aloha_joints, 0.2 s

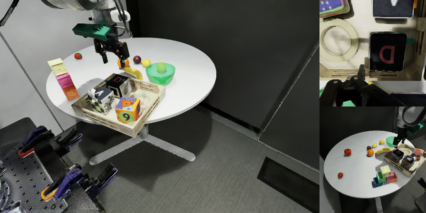R joints 2 19 12 -124 -5 142 3, 548 135 156, -1 1 -100, -26 96 1, 88. Camera 206 -426 480, 55 50 -67, 66 -75 -2
[0.029, 0.328, 0.209, -2.169, -0.088, 2.478, 0.047, 1.00]

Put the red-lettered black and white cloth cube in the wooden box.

done
